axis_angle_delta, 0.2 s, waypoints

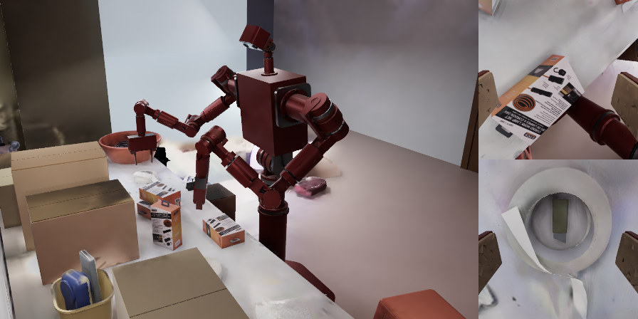R 445 -597 99, 0 0 -100, -100 -1 0, 74. L 412 149 192, -12 -47 -87, -43 -77 47, 73. Base. Head 0 60. Camera 932 1544 889, -41 -84 -34, -90 44 0

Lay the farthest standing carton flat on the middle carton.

right position: 0.0 0.0 0.0; rotation: 0.52 -0.78 0.36 0.1; gripper: 7.4
left position: 2.3 -0.4 3.2; rotation: 0.73 -0.34 -0.59 8.2; gripper: 7.4
base: 0.0 0.0 0.0
head: 0.0 -0.1
